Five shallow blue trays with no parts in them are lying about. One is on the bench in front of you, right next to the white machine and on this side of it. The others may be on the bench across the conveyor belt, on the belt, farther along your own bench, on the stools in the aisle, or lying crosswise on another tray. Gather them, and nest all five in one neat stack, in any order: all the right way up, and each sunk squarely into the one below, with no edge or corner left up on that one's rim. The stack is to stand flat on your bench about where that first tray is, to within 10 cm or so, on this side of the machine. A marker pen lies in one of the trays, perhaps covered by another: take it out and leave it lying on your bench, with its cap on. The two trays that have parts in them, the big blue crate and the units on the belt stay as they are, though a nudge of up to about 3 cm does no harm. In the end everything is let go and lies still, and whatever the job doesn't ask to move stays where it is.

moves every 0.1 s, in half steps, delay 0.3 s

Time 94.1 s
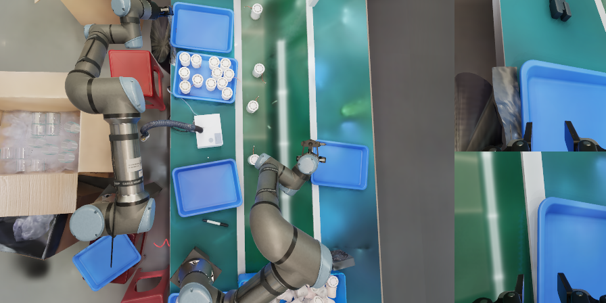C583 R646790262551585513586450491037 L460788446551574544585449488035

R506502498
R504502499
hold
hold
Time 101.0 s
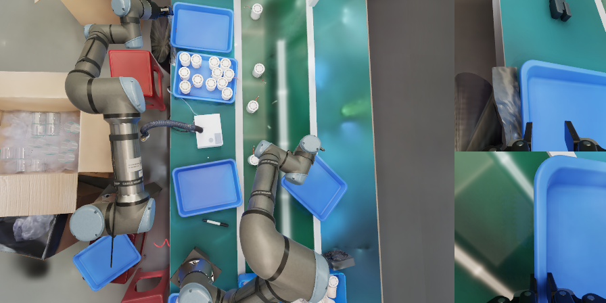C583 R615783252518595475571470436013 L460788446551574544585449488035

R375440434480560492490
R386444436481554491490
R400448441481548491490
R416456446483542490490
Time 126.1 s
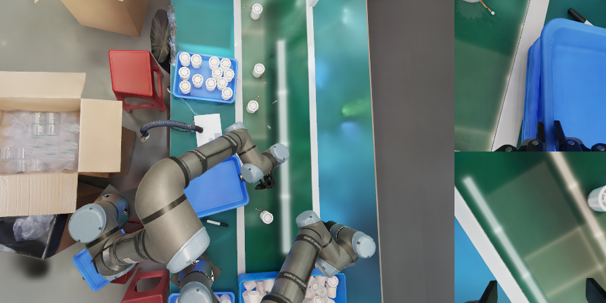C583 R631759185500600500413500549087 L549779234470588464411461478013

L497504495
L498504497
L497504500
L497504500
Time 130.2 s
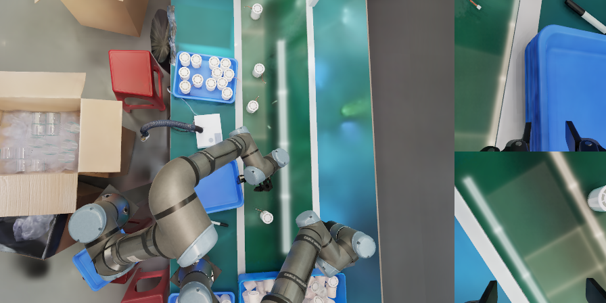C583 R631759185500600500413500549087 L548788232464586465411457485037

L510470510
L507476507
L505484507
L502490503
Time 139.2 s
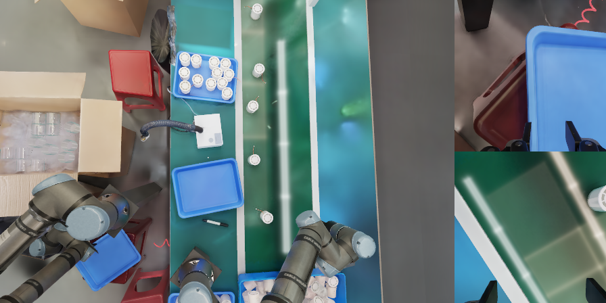C583 R631759185500600500413500549087 L345862144538590478550460423037

hold
L495510496498500504500
L491522494496502508500
L486532490494504512500
L484538487490504514500
L486536488492504513500
L486538488490504514500
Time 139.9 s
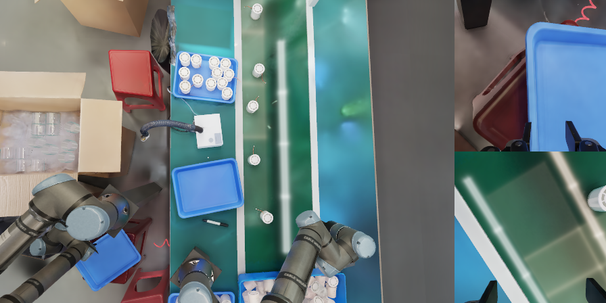C583 R631759185500600500413500549087 L345863143537590477550460423037

L486538488490504514500
L485540486490504517500
L482542485490506517500
L488534489492504513500
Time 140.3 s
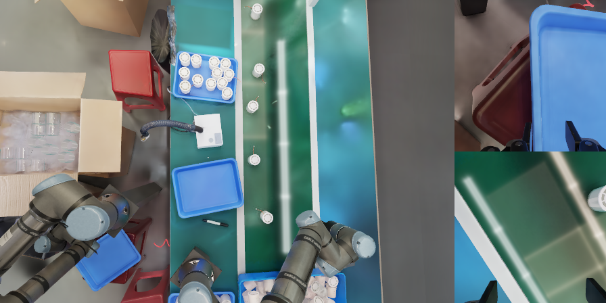C583 R631759185500600500413500549087 L343867142531591473551460424037

L492534489494504509500
L496536488497502507500
L501538487
L504540485
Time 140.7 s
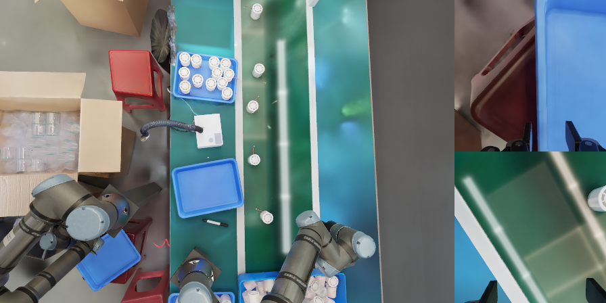C583 R631759185500600500413500549087 L341872140525592468551460424037

L505532489
L506530488
L508530490
L506522491
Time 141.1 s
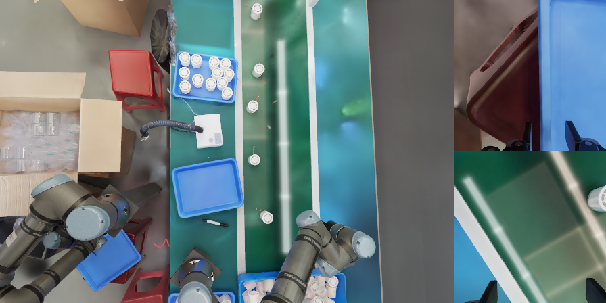C583 R631759185500600500413500549087 L341876139523592467552460424037

L505516494
L502510496
L502504499
hold
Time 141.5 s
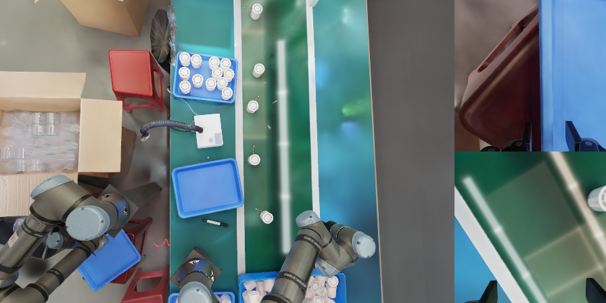C583 R631759185500600500413500549087 L341880137522592467552460424037

hold
hold
L500500500500500500464
L500500500500500500464
L500500500500500500464
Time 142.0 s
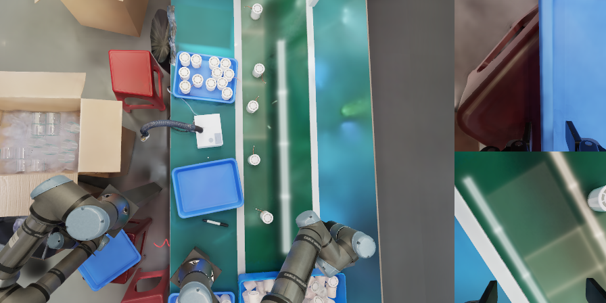C583 R631759185500600500413500549087 L342881137522592467552460424037

hold
L500486500500500500473
L500474500500500500487
L500472500500500500487
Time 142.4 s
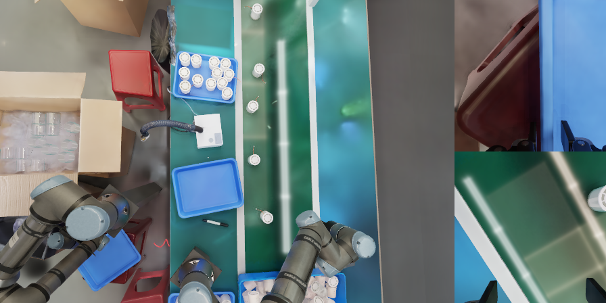C583 R631759185500600500413500549087 L342881137522592467552460424020

L499464498500500500487
L498460497
L498464497
L498460497
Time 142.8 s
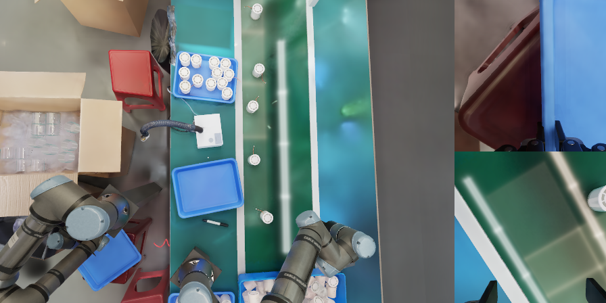C583 R631759185500600500413500549087 L342879137523592468552461424013

L498458497
L498464497
L498474497
L498482497
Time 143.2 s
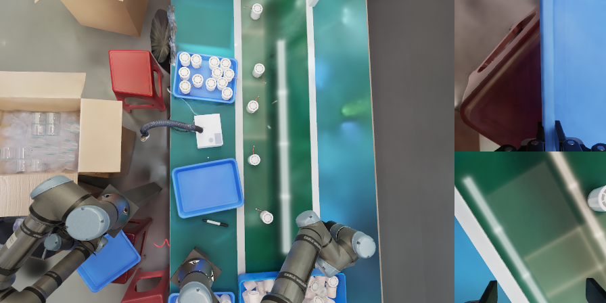C583 R631759185500600500413500549087 L342875137523592468552461424013

L498490497
L498494497
L498496497
L499496498
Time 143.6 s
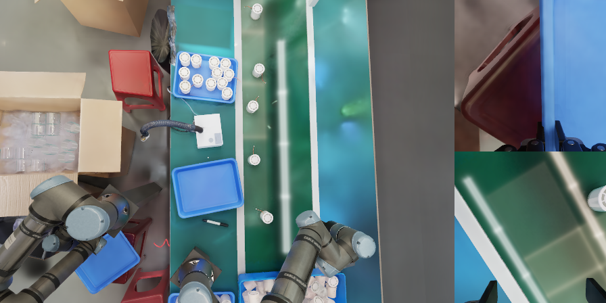C583 R631759185500600500413500549087 L342871137523592468552461424013

hold
hold
hold
hold
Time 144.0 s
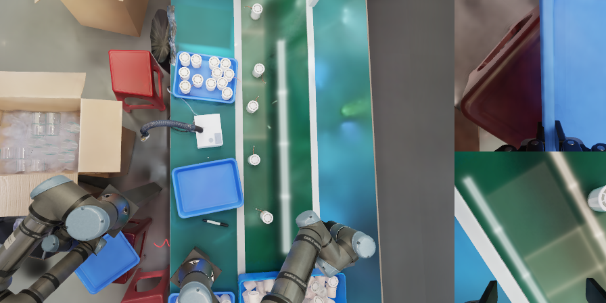C583 R631759185500600500413500549087 L342871137522592468552461424013

hold
L499498496
L496488483499496498490
L492472464497490500490
L487450440496484498490
L486424417495478496490
L485396395494472495490
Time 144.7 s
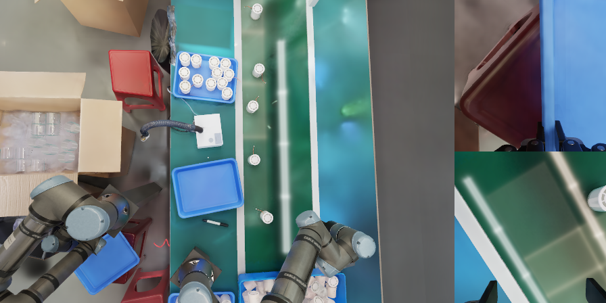C583 R631759185500600500413500549087 L341870136523592467552460424013

L489368376494466495490
L494338363493462493490
L504310353491458491490
L516282352490454492490
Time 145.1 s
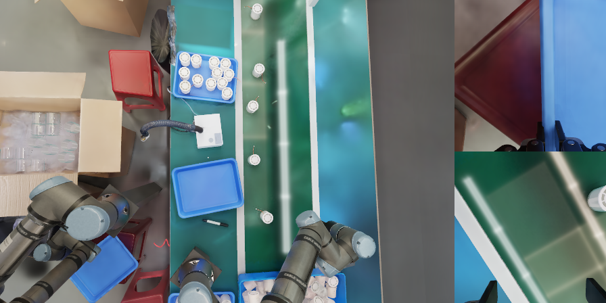C583 R631759185500600500413500549087 L340862127526591468558458430013

L518326387493464493490
L530306393490462492490
L545284400490458492490
L563248402487454492490
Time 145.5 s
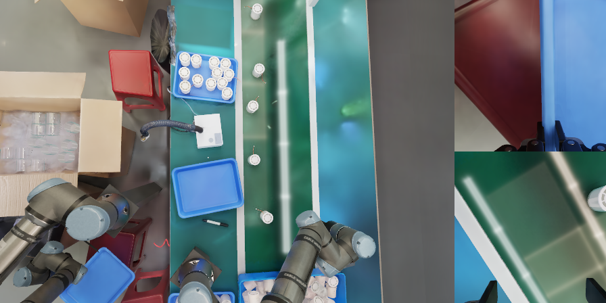C583 R631759185500600500413500549087 L339841110534589469567454442013

L555294425490462492490
L570274436489460491490
L583258451488458489490
L570306468490466492490
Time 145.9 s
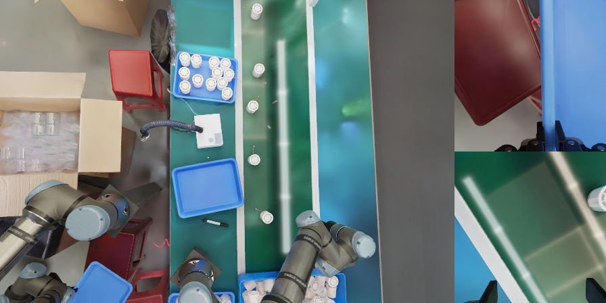C583 R631759185500600500413500549087 L344816097542586472574450456013

L586282479489462491490
L600266496486460490490
L582312501490468492490
L598294517489464491490
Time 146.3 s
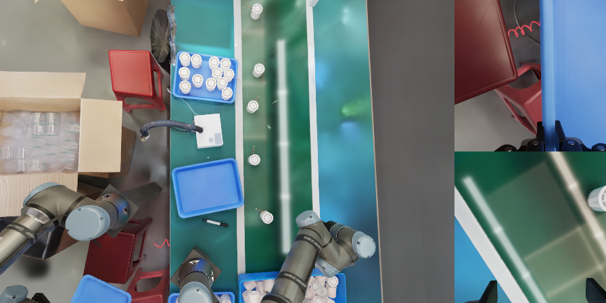C583 R631759185500600500413500549087 L352789090549584475578445471013

L607284535488462489490
L621270554485460489490
L598318549489468491490
L601320561489468491490
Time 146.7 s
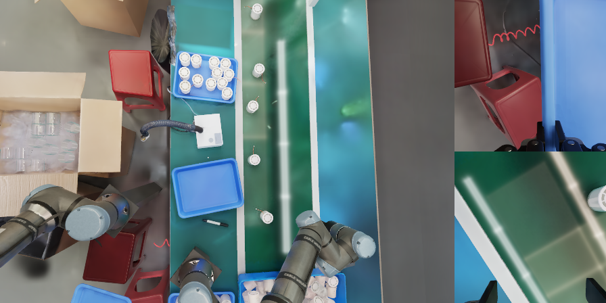C583 R631759185500600500413500549087 L363764090555581479580441485013

L601328574489470491490
L604328586488468489490
L603336594488470489490
L595352594489472491490
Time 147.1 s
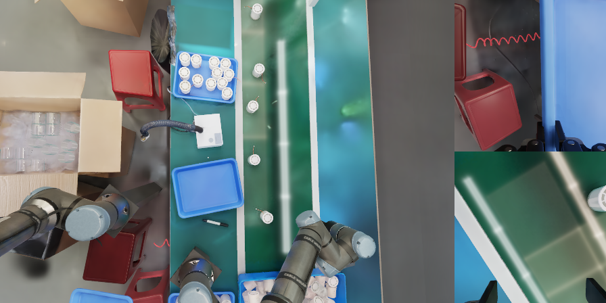C583 R631759185500600500413500549087 L375740096561577484578438500013

L581376587490476492490
L567404575493480493490
L547432557494486495490
L531458537497490495490
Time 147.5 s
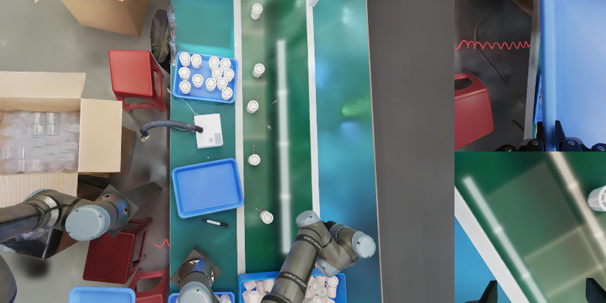C583 R631759185500600500413500549087 L387720106566574488575435513013

L518476522499494498490
L510488510
L505494507
L502498503
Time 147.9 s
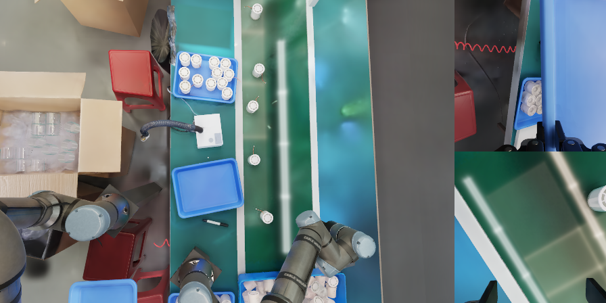C583 R631759185500600500413500549087 L394710113569572490572434520013

hold
hold
hold
L504498499
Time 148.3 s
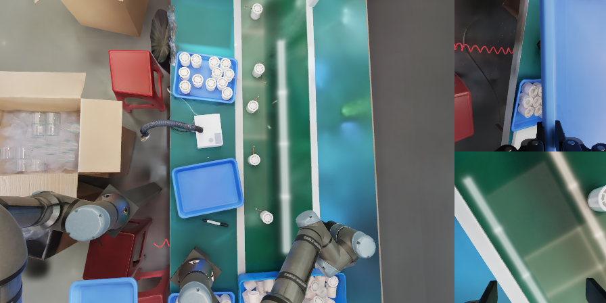C583 R631759185500600500413500549087 L395709115569572491572434520013

L520496498498494501490
L544490501498486501490
L574484504498478504490
L606478511497468507490
L634472521494458509490
L661466534494450512490
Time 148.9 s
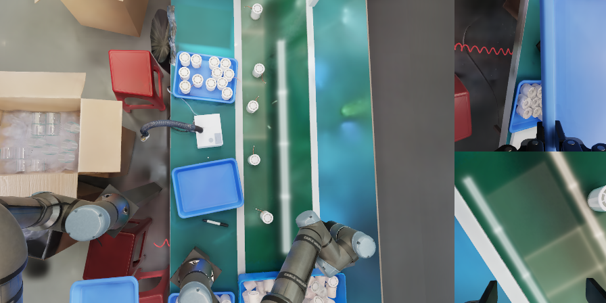C583 R631759185500600500413500549087 L397709115569572492572434523013

L682462551491442511490
L696460570491436511490
L704456592489430512490
L705454615486426512490
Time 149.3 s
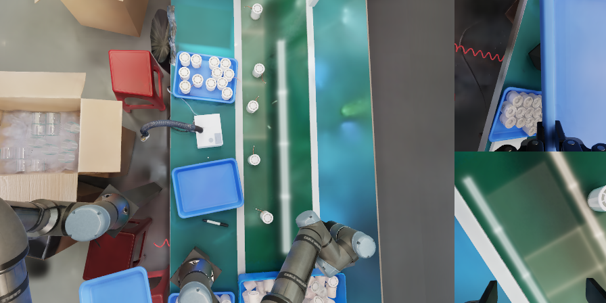C583 R631759185500600500413500549087 L412705116567575502569437536013

L700452636485422510490
L691452657482420510490
L675452673483420507490
L655454687482420505490
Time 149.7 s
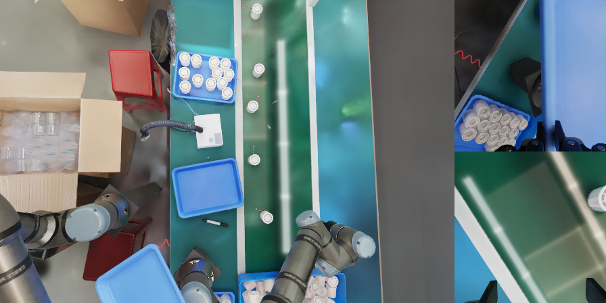C583 R631759185500600500413500549087 L436700126560578516559443557013

L634454694481422501490
L609456697481424501490
L588460695482428498490
L565462687483432497490
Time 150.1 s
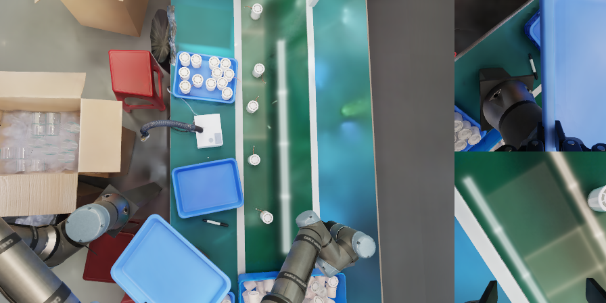C583 R631759185500600500413500549087 L459694146550582529538450578013

L547466675487436495490
L531470659488442494490
L518474641491448494490
L509480618491456494490
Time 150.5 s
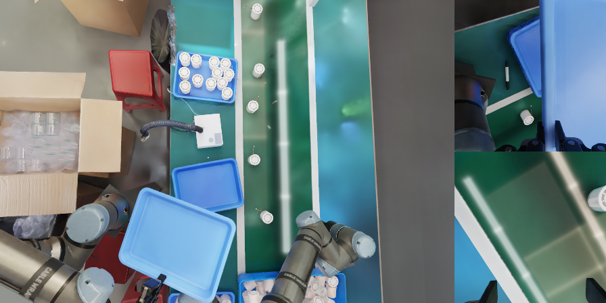C583 R631759185500600500413500549087 L471688169540584536512456589013

L503484595492466496490
L501490568495476496490
L498494543496484498490
L499498523499492498490
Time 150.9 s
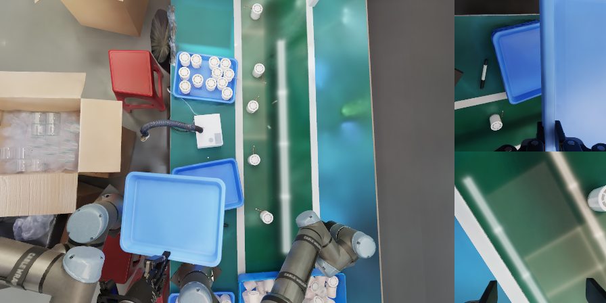C583 R631759185500600500413500549087 L474685186533585541490460591013

L499500513
L499502506
hold
hold
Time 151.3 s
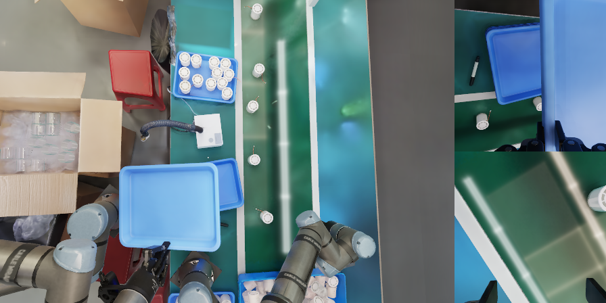C583 R631759185500600500413500549087 L474683193531585542482462591013

hold
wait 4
L506504498
L522516497501498504490
L548534496500498507490
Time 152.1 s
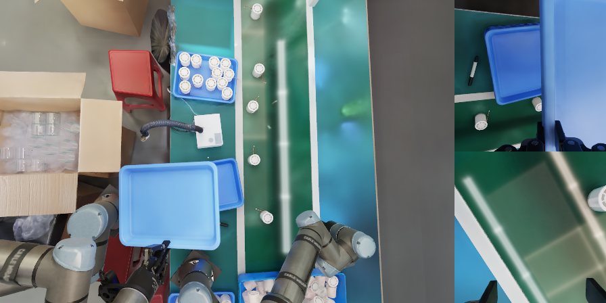C583 R631759185500600500413500549087 L474684193531585542482462591013

L579560494498496511490
L606588491499496516490
L629620493498494518490
L643654495498494521490
L648688499497492524490
